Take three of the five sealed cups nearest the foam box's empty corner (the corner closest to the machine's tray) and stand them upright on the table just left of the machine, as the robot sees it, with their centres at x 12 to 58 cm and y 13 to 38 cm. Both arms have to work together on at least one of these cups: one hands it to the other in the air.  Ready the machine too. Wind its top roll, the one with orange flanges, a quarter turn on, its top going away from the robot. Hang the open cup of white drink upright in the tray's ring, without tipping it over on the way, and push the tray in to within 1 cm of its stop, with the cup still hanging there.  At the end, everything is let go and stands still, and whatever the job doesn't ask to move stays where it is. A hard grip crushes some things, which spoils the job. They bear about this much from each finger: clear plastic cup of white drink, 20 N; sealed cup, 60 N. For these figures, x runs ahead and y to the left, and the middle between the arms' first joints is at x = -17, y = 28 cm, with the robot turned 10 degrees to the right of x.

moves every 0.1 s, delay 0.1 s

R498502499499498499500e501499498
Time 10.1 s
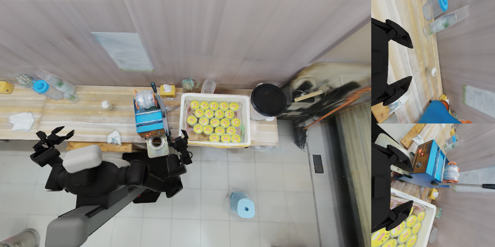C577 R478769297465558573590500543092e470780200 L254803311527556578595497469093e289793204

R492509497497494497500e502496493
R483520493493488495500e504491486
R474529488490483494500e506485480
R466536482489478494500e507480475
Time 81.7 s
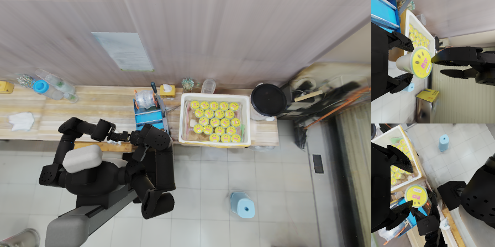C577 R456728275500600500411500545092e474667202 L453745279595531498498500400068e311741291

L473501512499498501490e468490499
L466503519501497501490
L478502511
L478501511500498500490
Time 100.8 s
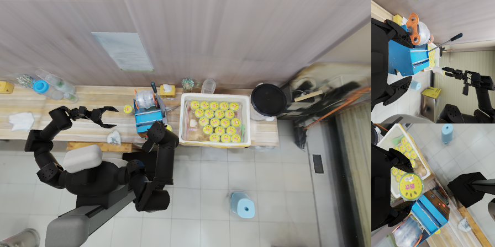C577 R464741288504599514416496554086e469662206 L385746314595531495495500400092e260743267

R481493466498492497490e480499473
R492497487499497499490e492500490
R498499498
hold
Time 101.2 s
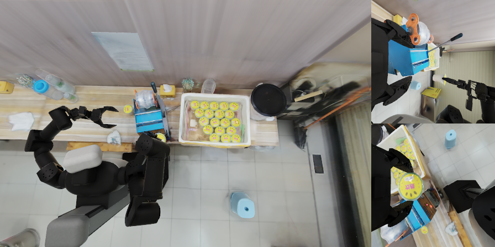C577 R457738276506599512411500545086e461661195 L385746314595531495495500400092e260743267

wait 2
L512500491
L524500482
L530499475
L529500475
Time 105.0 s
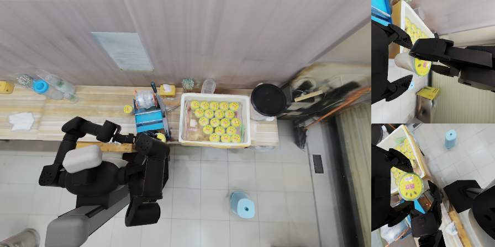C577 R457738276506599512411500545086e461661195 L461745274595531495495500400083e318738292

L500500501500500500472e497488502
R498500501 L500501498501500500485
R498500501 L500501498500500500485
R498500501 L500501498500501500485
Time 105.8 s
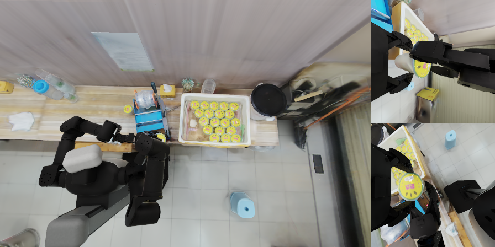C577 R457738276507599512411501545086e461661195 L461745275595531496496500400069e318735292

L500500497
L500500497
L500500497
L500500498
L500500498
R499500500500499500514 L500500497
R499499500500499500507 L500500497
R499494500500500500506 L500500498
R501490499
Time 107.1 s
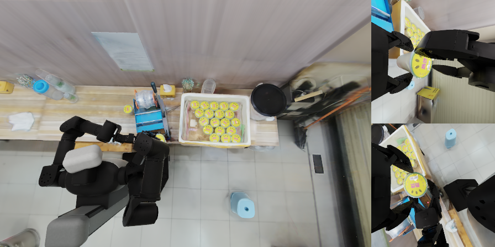C577 R456733277505599513411499545092e459660195 L461745274595532495494500400069e318735292

R503488498 L500499502
R504487498 L500499502
R505493498 L500499502
R505499498
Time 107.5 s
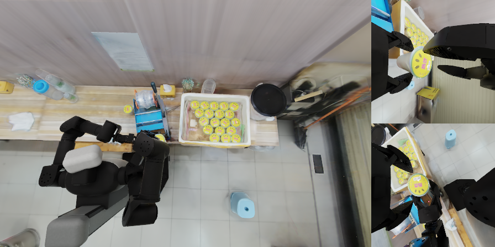C577 R456728277505599513411499545092e459659196 L461745274595531495494500400069e318735292

R504501498
R504501498
R504501498
R503501498
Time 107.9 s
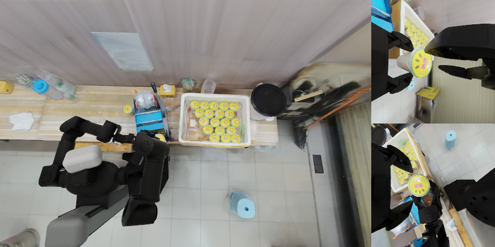C577 R456727277506599513411499545092e458659196 L461745274595531495495500400069e318735292

R502501499
hold
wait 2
L487500507500498500490
L473500514500496500490
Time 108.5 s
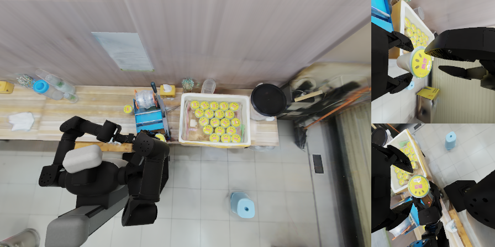C577 R457727276507599512411500545092e458659196 L460745274595531495495500400069e317735292

L466501518500495500490
L479502510
L479502509499498501490e478495499
L473502511499497501490e471495497
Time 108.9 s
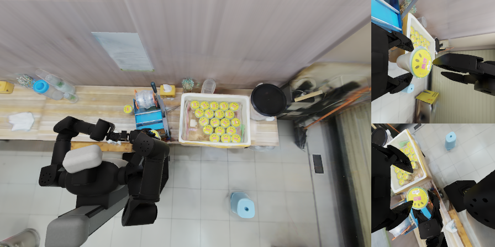C577 R457728276507599512411500545092e458659196 L450745280595531501501500400069e306736292

L466503518500495501490
L479503510
L479501510500498500490
L473502512500497500490
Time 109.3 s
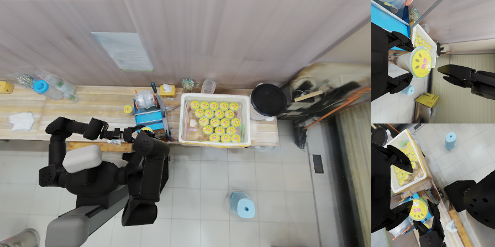C577 R457728276507599512411500545092e458659196 L440745286595532505506500400069e296735290

L466502518500495500490
L479502509
L479502509499498501490
L473502511499497501490
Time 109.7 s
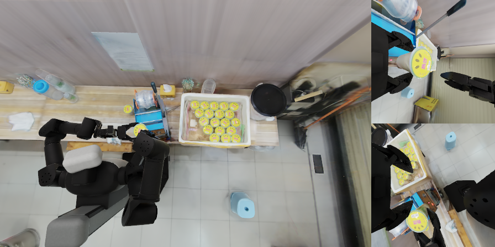C577 R457728276507599512411500545092e458659196 L430745291594531510510500401069e285735287

L466502518500495501490
L479502509
L479502509500497500490
L473503511499497500490
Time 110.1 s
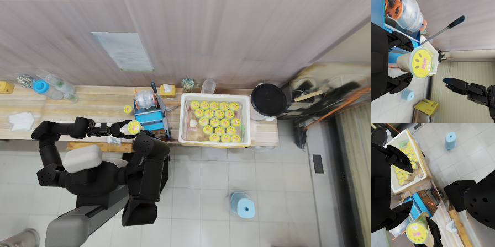C577 R457728276507599512411500545092e458659196 L420745297594532515516500401069e276734282

L466502518499495500490
L479501511500497500490
L479503510500497500490
L474505511499496501490
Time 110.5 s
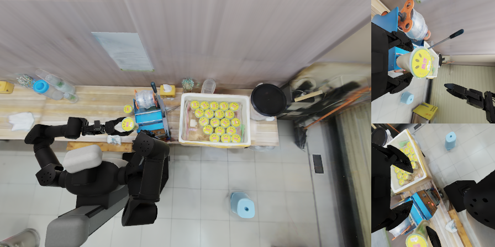C577 R457728276507599512411500545092e458659196 L410745303593532520521500402069e268734277

L467506518499494501490
L480504510500497500490e486504486
L480509510500496500490
L476514511499494501490
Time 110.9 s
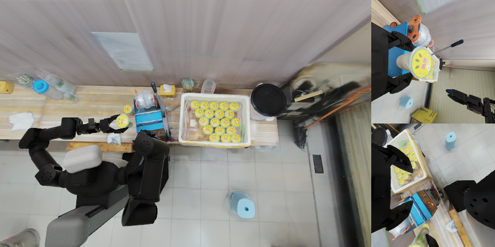C577 R457728276507599512411500545092e458659196 L400747308591532525527500404069e260734270

L469517516498492501490
L482510509499495500490
L484515508499494500490
L482522509499492500490
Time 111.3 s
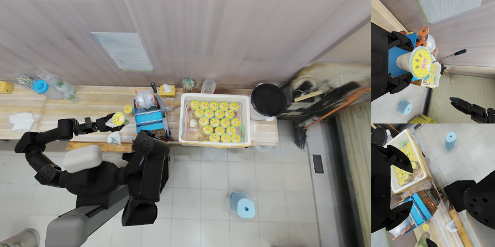C577 R457728276507599512411500545092e458659196 L390751314588532534536500407069e254736263

L476531512498490501490
L486521505498494501490
L490523504498494501490
L489529506499491500490
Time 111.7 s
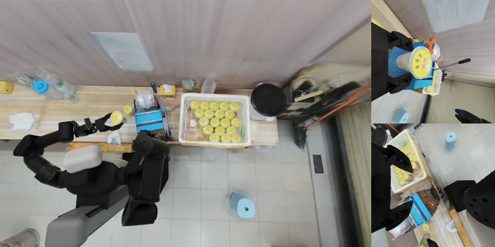C577 R457728276507599512411500545092e458659196 L383759319584533544546500411069e251738257

L486539507498489501490
L493527500498494501490
L495526500498494500490
L493531504499491500490
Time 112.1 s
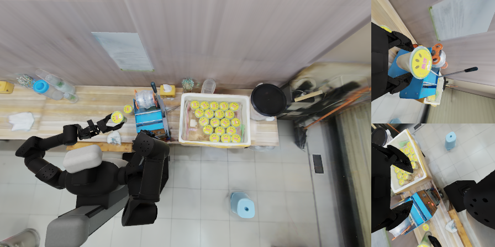C577 R457728276507599512411500545092e458659196 L379768322578534553556500417069e250742254

L492542503497490501490
L497528499497494500490e504518495
L498527499498494500490e505519495
L495530504499491500490
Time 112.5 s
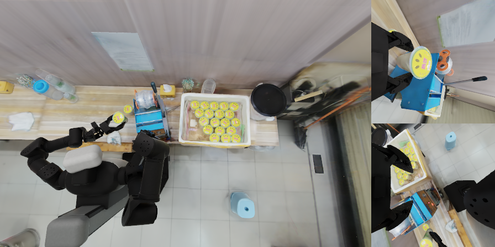C577 R457728276507599512411500545092e458659196 L375780325570534563567500426069e251749252

L494539503498490500490
L498528499498494500490
L498528499498494500490
L495531504499491500490
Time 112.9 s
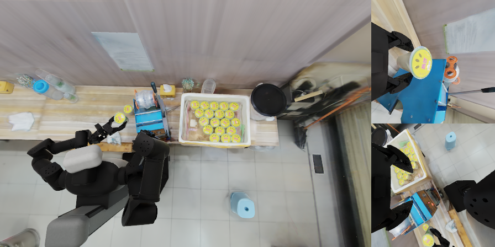C577 R457728276507599512411500545092e458659196 L372790327562535571575500434069e253755251

L494542503497490501490
L499528499498495501490
L499526499498494500490
L495530503499491500490
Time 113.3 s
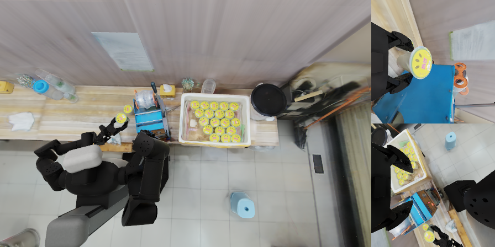C577 R457728276507599512411500545092e458659196 L369802331551535578584500445069e257762249

L495541502498490500490
L499528499498495500490e511519492
L500527499498496500490e511518492
L498530504500494500490
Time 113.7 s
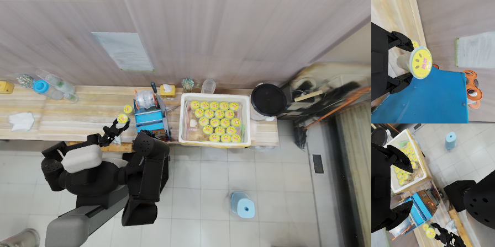C577 R457728276507599512411500545092e458659196 L367813332542536583589500455069e262769248

L498539504499493500490
L501542501498496500490
L503541501
L503538501499499501490
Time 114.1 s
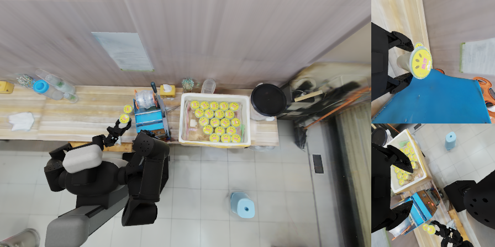C577 R457728276507599512411500545092e458659196 L365824335535536586593500462069e267776246

L504538500
L506538500
L506537500
L504530498e515513492
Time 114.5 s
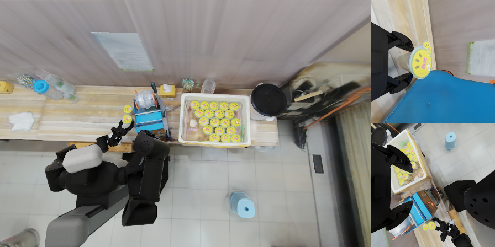C577 R457728276507599512411500545092e458659196 L365838337534536587593500463069e273781245

L504523497e512511492
L503518497
L503514498
L504508498
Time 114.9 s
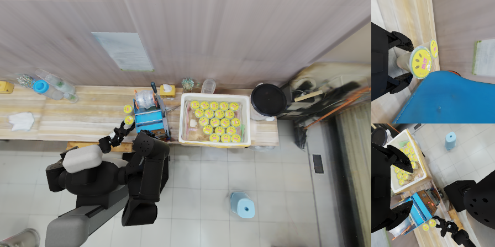C577 R457728276507599512411500545092e458659196 L366849338534536587593501463069e278785243

L504504497
L504500497500501499524
L504500497499501499524
L503501497499501500521
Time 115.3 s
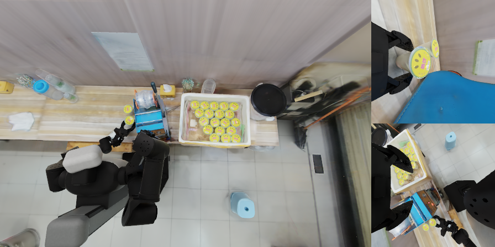C577 R457728276507599512411500545092e458659196 L366849338534536587593500463076e279785242

L502503496499501501510
L496491484
L490479470
L489469465
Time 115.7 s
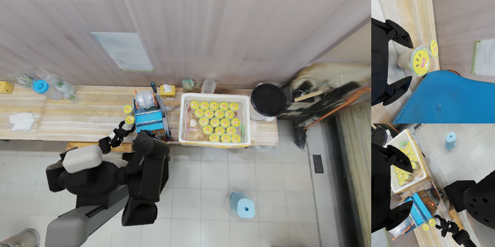C577 R457728276507599512411500545092e458659196 L365846335534536587593500463092e276784241

L490464467
L493453476
L496447482
L502440488501508499500e473474496
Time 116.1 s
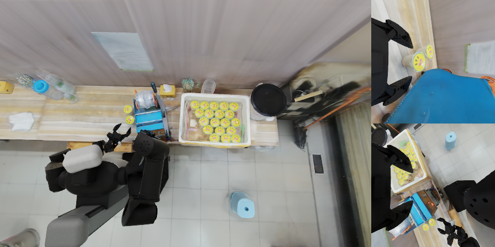C577 R457728276507599512411500545092e458659196 L361831323534537586593501463092e264776238

L505439491501513498500e471469497
L504447495501516499500
L508454497502519499500
L508461499502519500500
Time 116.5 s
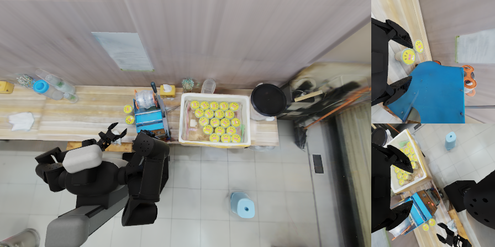C577 R457728276507599512411500545092e458659196 L364809319552536578584498445092e253764237

L508464500501518500500
L508465500501519500500
L507465501502519500500
L507466502502518500500
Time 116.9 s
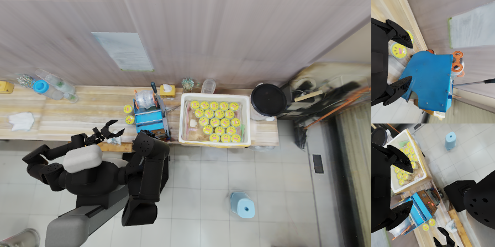C577 R457728276507599512411500545092e458659196 L369796318572535560565498424092e248753240

L508467502502518500500
L508467502502518499500
L507467502502518499500
L508468501501519500500
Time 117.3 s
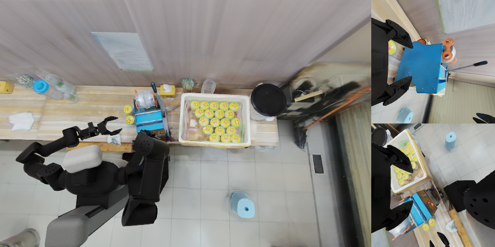C577 R457728276507599512411500545092e458659196 L372784317585533541544498410092e246747243

L510467501501519500500
L510465502502518499500
L510465501502518499500e514502525
L513459501501518499500e518500530
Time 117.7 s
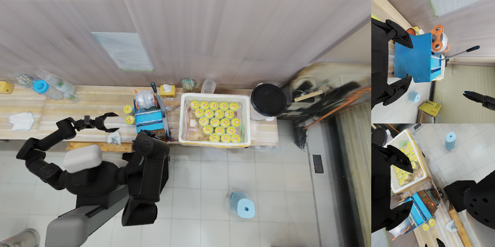C577 R457728276507599512411500545092e458659196 L376771315594533513514499401092e250745252

L517451501501517498500
L520445500502510499500
L522444499501503500500
L514463498
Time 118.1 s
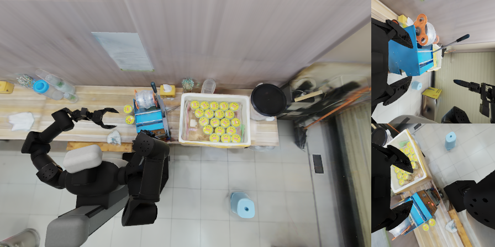C577 R457728276507599512411500545092e458659196 L383752315595531496496499400092e256743263

L506486499
L500501499
hold
hold
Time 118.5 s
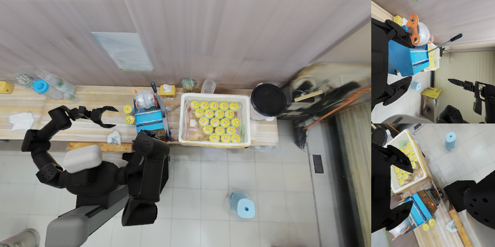C577 R457728276507599512411500545092e458659196 L385745315595531496495500400092e258740267

L500502499
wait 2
R501501502e502501501
R505504509501501501500e505500506
R512508520502503502500e508498514
R519514530503504502500e512497523
R526520538503505502500e516498531
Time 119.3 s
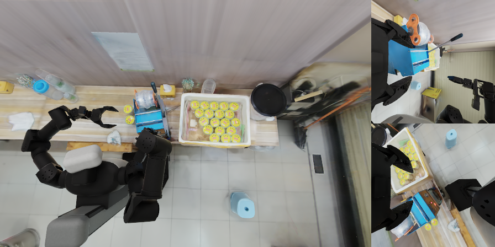C577 R459729280505599514411499546092e460659198 L385746314595531495495500400092e258740267

R533526545503506503500e519500538
R541534549504507502500e521503543
R549542551504507501500e522507545
R555549549504506501500e523512547
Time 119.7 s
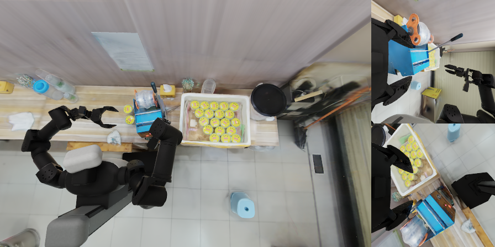C577 R474741301504598520416492554092e469660214 L385746314595531495495500400092e258740267

R562556545504505499500e524517548
R567561538504504498500e523522545
R569565529504502497500e523526543
R571568518502500496500e522530539
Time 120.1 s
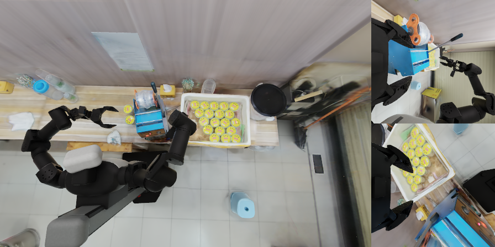C577 R500763319507596528419489557092e478667232 L385746314595531495495500400092e258740267

R568569506500498496500e521533535
R565568495499497495500e519535529
R560564484498495495500e517534522
R552558476497493497500e515533517
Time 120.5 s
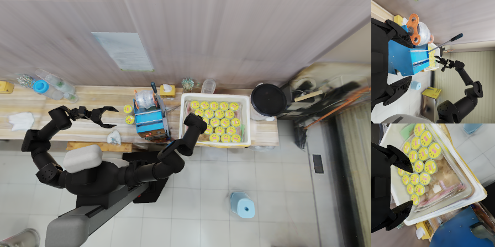C577 R526790322512595531416493553092e486680245 L385746314595531495495500400092e258740267

R545551472496493497500e513531513
R537543470495494498500e511527509
R527534472496494499500e508522506
R520524478497495499500e506515503
